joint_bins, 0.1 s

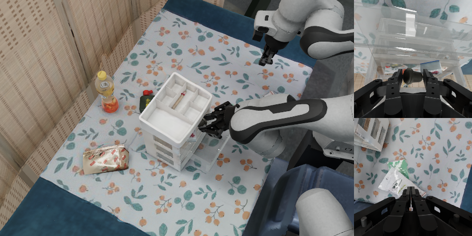R joints 8 -50 -12 -165 -9 124 -50, 324 -262 276, 16 3 -99, 16 -99 0, 1. L joints 43 -37 -82 -158 29 186 55, 428 -15 184, 71 5 -70, -4 100 2, 37. Camera 264 610 1327, 20 -46 -87, -92 -39 0

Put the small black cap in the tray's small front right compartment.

128 128 128 128 128 128 128 0 99 141 157 131 119 110 141 1
